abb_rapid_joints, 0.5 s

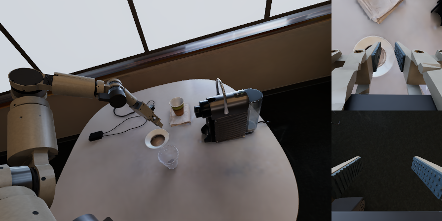R joints 118 -87 69 83 -11 -59 -155, 499 -457 -120, 52 -6 -85, -2 -100 6, 76. L joints -62 38 66 -103 -105 35 -29, 606 511 111, 30 -14 -94, -10 -99 11, 24. Base. Head 38 45. Camera 251 29 675, 51 57 -64, 57 -78 -25
T_ROB_R: MoveAbsJ [118.3,-87.0,69.4,83.3,-10.9,-59.3,-155.3], vmax, fine, tool0;
T_ROB_R: g_MoveTo 75.6;
T_ROB_L: MoveAbsJ [-62.0,38.1,66.4,-103.3,-105.0,34.7,-29.3], vmax, fine, tool0;
T_ROB_L: g_MoveTo 23.6;
Set_base [0.0,0.0,0.0];
Set_head [38.1,44.7];

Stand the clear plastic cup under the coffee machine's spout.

T_ROB_L: MoveAbsJ [-69.0,26.9,69.8,-122.1,-102.6,35.3,-13.4], vmax, fine, tool0;
T_ROB_L: g_MoveTo 24.7;
Set_head [38.1,44.6];
